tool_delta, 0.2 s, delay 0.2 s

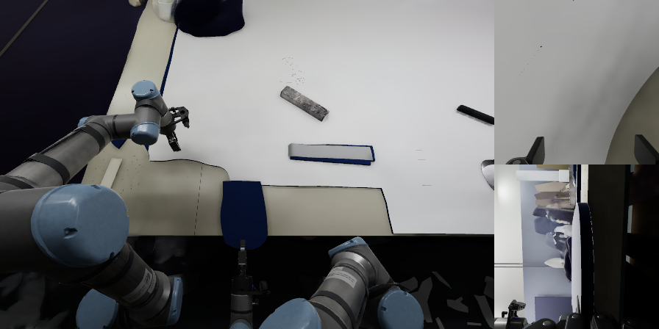R -21 873 65, 1 -1 100, 0 100 1, 5. L -318 794 477, 0 100 0, 39 0 -92, 83. Camera 875, -1 91 42, 100 1 0

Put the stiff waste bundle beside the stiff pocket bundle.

R500483500500500500496 L360387502500500435503
